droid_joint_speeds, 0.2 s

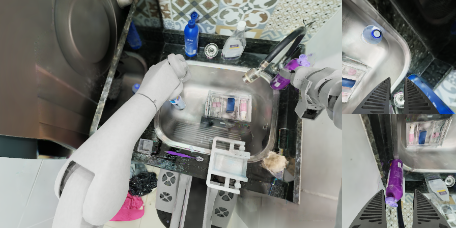R joints 77 22 160 -77 15 37 -14, 725 -229 429, 62 -6 -78, 2 100 -5, 77. L joints -62 3 164 -69 63 -30 20, 749 174 304, 52 -2 -85, 69 60 41, 35. Camera 354 65 1027, 23 16 -96, 22 -97 -11

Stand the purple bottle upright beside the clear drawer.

[-0.35, -0.52, 0.31, -0.07, -0.43, -0.89, 0.01, 0.35, 0.00, 0.00, 0.00, 0.00, 0.00, 0.00, 0.00, 0.70]
